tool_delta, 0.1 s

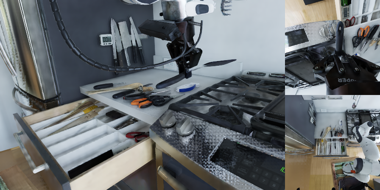R 125 146 601, 13 97 21, -46 -12 88, 26. Camera 321, -2 33 94, 100 7 0

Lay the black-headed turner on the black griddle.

R450468511502497499474
